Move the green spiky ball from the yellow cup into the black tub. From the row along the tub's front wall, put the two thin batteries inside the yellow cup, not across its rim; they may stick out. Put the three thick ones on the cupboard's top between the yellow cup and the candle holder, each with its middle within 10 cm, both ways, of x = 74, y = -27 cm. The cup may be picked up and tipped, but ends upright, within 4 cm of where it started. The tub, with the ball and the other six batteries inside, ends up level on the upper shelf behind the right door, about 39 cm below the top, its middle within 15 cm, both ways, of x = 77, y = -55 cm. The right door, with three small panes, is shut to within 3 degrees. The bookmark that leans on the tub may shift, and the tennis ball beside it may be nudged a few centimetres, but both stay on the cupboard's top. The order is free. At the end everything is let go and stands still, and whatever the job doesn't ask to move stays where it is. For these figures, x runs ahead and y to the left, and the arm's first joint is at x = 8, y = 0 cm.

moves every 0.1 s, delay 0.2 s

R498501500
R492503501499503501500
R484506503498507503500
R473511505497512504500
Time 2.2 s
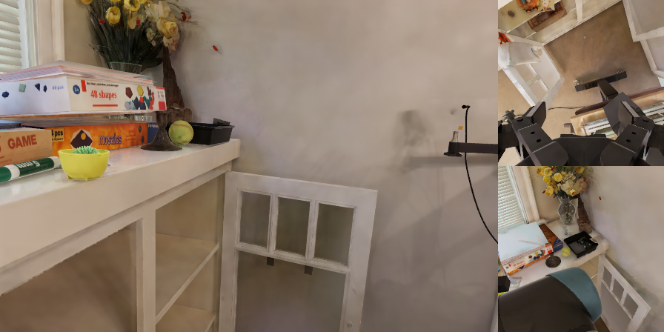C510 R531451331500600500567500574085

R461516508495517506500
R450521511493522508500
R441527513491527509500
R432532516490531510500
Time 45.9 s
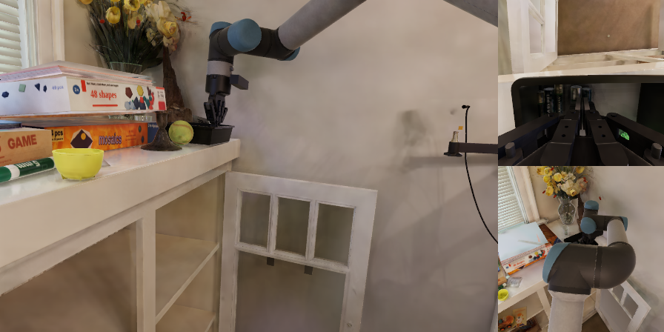C510 R474521485496599490469490405001

R494501483
R494500484
R494500484
R495500484
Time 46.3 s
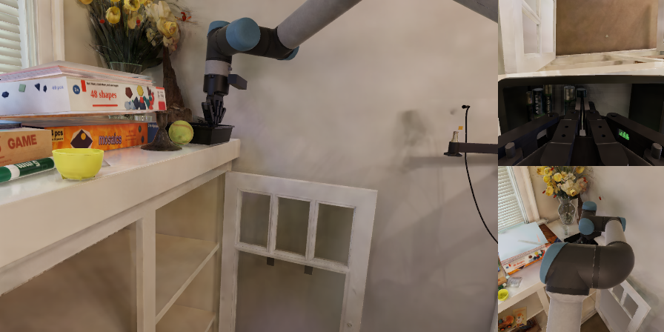C510 R473521481496599490469490405001

R495501486
R496501489
R497501492
R498497494
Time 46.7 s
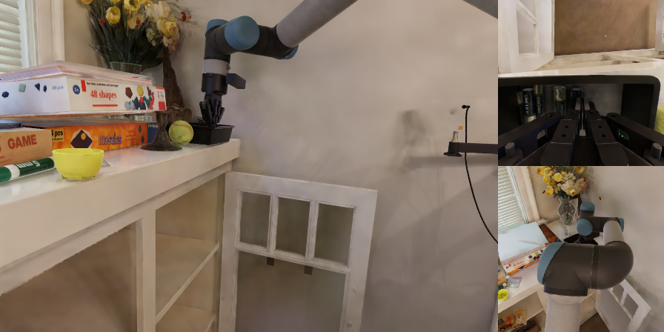C510 R472521478496599490469490405001

R498493495
R498490499502500498514
R497488502505500498509
R496489504506500497524
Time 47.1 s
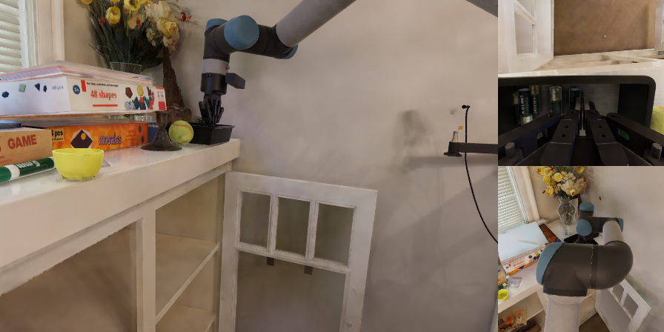C510 R472520478497599490469490405001

R496490504506500498524
R496492504506500498516
R496493504506500499513
R496493503505500499506
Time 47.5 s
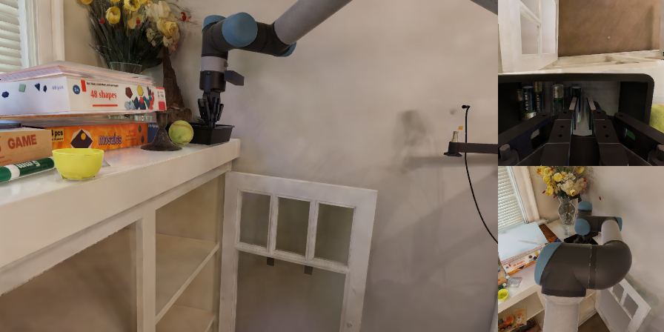C510 R472519479499600494469494405019

R496494503505500499500
R497494502505500499500
R497495502505500499500
R497496501504500499500
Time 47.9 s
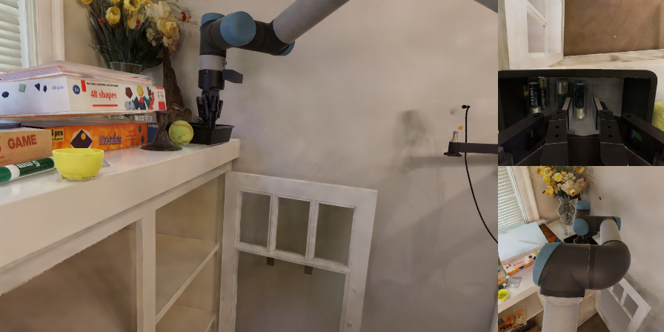C510 R471518480500600498469498405025

R498496500
R498497500
R498497499
R498497499
